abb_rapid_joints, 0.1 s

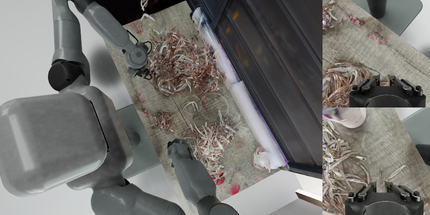R joints 52 55 -126 127 -74 27 -22, 277 -153 58, 6 9 -99, -88 48 -1, 21. L joints 129 19 -71 -135 13 12 65, 251 259 134, 0 0 -100, -64 77 0, 20. Camera 211 -112 1220, 6 15 -99, 92 -39 0
T_ROB_R: MoveAbsJ [52.2,54.6,-126.5,127.5,-73.9,27.0,-21.9], vmax, fine, tool0;
T_ROB_R: g_MoveTo 20.7;
T_ROB_L: MoveAbsJ [128.8,18.9,-70.7,-134.6,13.1,12.5,65.4], vmax, fine, tool0;
T_ROB_L: g_MoveTo 20.2;

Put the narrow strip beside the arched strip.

T_ROB_R: MoveAbsJ [48.8,55.7,-126.6,125.7,-74.7,25.9,-22.4], vmax, fine, tool0;
T_ROB_R: g_MoveTo 20.3;
T_ROB_L: g_MoveTo 20.4;
